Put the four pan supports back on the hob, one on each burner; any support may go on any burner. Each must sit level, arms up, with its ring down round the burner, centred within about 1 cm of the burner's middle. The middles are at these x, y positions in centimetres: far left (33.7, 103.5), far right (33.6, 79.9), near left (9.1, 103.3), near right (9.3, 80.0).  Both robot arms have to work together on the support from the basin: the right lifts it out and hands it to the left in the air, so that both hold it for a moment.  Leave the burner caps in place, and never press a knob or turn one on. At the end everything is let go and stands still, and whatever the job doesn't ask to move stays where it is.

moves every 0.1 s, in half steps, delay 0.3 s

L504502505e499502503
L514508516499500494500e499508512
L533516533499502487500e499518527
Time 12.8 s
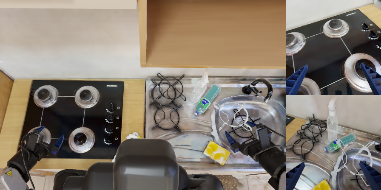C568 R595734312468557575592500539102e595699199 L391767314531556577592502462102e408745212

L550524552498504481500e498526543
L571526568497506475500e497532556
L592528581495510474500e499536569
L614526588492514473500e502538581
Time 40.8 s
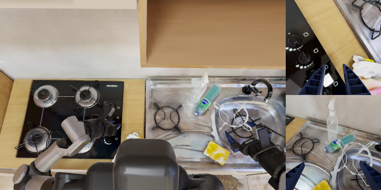C568 R595734312468557575592500539102e595699199 L464781328545582535583476450033e389742261

L513500505501502497500e506504508
L549506515499506494500e523516531
L595510524498512490500e546526562
L636512527499520487500e568528585
L661512518499526489500e583520598
L665512505502530495500e591508601
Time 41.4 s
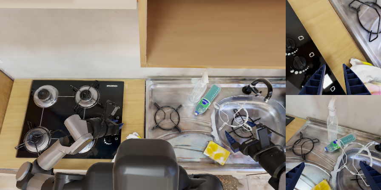C568 R595734312468557575592500539102e595699199 L473782331550580533580472447033e394744267

L650510495505532502500e589496591
L618508489505528506500e576490573
L574504492504518505500e550490545
L530502497503506501500e519494518
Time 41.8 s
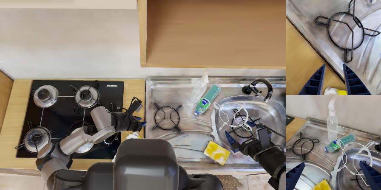C568 R595734312468557575592500539102e595699199 L505785332558578522567469433033e408747284

L506502499
hold
hold
hold
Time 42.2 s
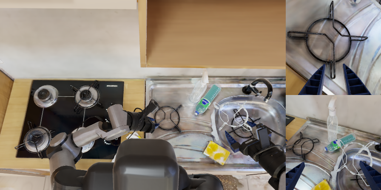C568 R595734312468557575592500539102e595699199 L514786331559579519563471428033e416746291

L508508503500500500491
L514516507500502500491
L519522507500502500494
L520522506
L520522504e512496512
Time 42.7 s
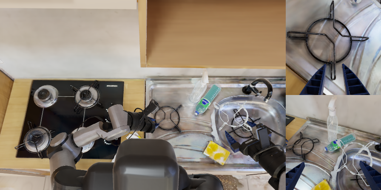C568 R595734312468557575592500539102e595699199 L515788332559579519562471427026e417746291

L518522505497502499500e510494513
L511518506
L511512504
L512508501
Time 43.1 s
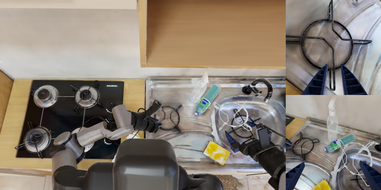C568 R595734312468557575592500539102e595699199 L519792333559579518562470427025e420746292

L507504501500500500475
L503500501500500500475
L500500500500500500488
hold
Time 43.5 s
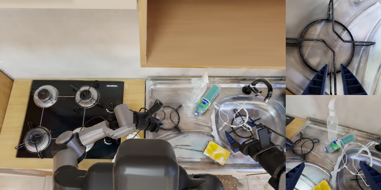C568 R595734312468557575592500539102e595699199 L520794333559579517562470427012e421746293

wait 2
L500488500
L500476500
L503466503
L503464503
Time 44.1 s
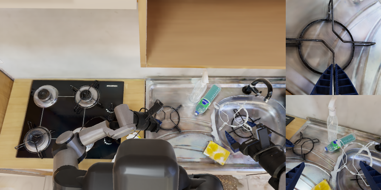C568 R595734312468557575592500539102e595699199 L520794333559579517562470428004e421746293

L503466501
L501466502
L501466502e492476521
L502478504e491476519
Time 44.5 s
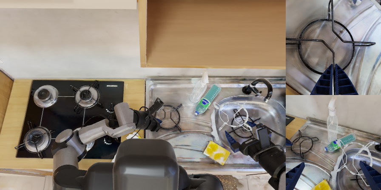C568 R595734312468557575592500539102e595699199 L520788333559579517562470428004e421744295

L503490503
hold
hold
hold
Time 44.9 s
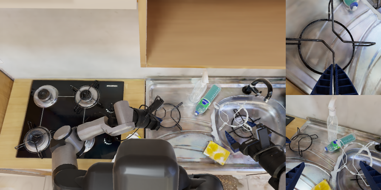C568 R595734312468557575592500539102e595699199 L520784334559579517562470427004e420741298

hold
L497496503499498498496e497502497
L484490514498492496496e489506490
L464484528497482493496e477512478
L442480542495474489496e464516466
L419478553494466487496e456520457
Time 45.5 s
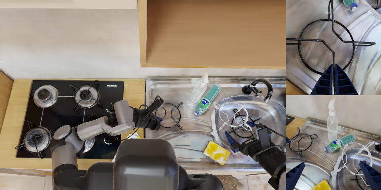C568 R595734312468557575592500539102e595699199 L520783335560578518563469429004e418742296

L394476560492460488496e449520447
L369478561494456487496e444518436
L344480559495452489496e440514427
L324482548497448495496e439508420
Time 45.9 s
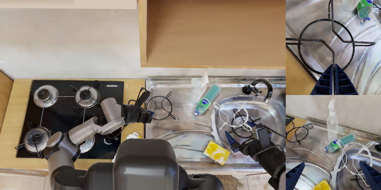C568 R595734312468557575592500539102e595699199 L504778345560574529574460446004e411744288

L311482539499448498496e440502418
L302482524502450504496e442494412
L298478507503452507496e446488412
L307474492504456509496e450482415
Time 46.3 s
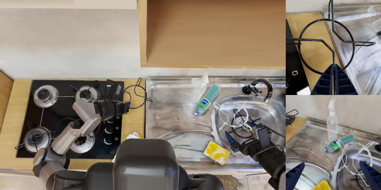C568 R595734312468557575592500539102e595699199 L471774355551572547586455475004e399746274

L322472481503460512496e457476421
L342470474502466514496e464472431
L368468471503472516496e470472441
L394470472504478514496e477476451
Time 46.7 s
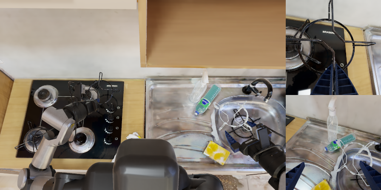C568 R595734312468557575592500539102e595699199 L432768355529573562592461503004e389743258

L423476476503484512496e485480463
L454486486501490506496e490488478
L481494493e496494491
L495498498
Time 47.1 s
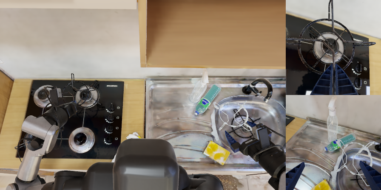C568 R595734312468557575592500539102e595699199 L410762350512573567594469517004e385739248

hold
hold
hold
L491504504e500498500
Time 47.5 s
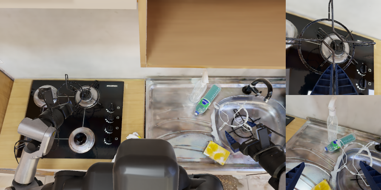C568 R595734312468557575592500539102e595699199 L408762349510573567594470519004e384738247

L469516519497494499496e498496505
L439532535496486495496e495494513
L413544545496480495496e491490519
L391554546494476496496e491488524
L379556538493476499496e490486527
L377556530493476499496e492486526
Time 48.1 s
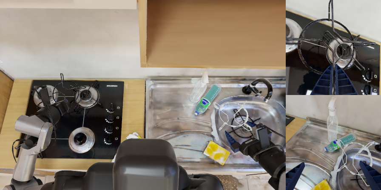C568 R595734312468557575592500539102e595699199 L397768355506575566591468527004e383736249

L388550519496476500496e493486523
L409538509496480500496e495488518
L442524503496488502496e497492512
L478508504e499496507
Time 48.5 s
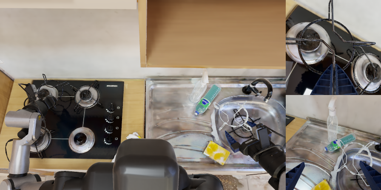C568 R595734312468557575592500539102e595699199 L372779362496577563584468544004e381734253

L495500503
hold
hold
hold
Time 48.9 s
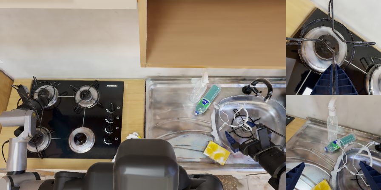C568 R595734312468557575592500539102e595699199 L365782362492578562582470549004e381733255

hold
L501510502
L501524502
L502534499
L502532499
L502526499
L502520499
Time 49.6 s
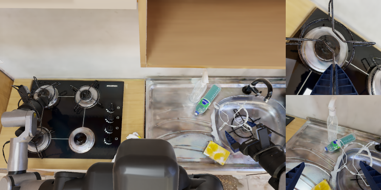C568 R595734312468557575592500539102e595699199 L365785362492578562582470549004e381734255

L500514500
L500512500
L500510500
L502508499
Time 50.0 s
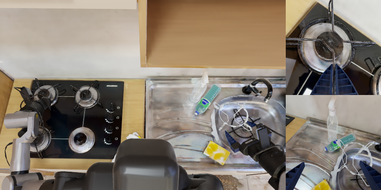C568 R595734312468557575592500539102e595699199 L365789362492578562582470549004e382736255

L502504499500500500530
L503502501500500500530
L502504499500500500522
L502504499500500500505
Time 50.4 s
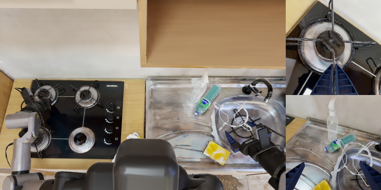C568 R595734312468557575592500539102e595699199 L365790363492578562582470549011e383736255

L501504497
L501504497
L501504497
L502492499495510498500
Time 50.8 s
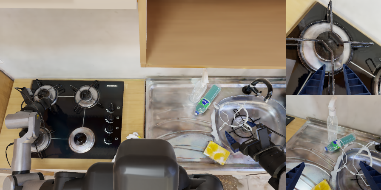C568 R595734312468557575592500539102e595699199 L365790363492578562582470549033e382735256

L502478499489520496500
L498466505489522494500
L499466507490522493500
L499468507490522493500
L501468506489522494500
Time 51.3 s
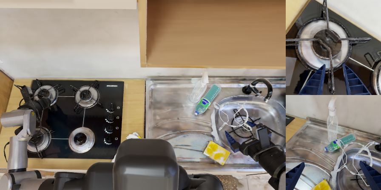C568 R595734312468557575592500539102e595699199 L366788362501582557586470541033e380732259

L501478506494514496500
L499488507
hold
hold
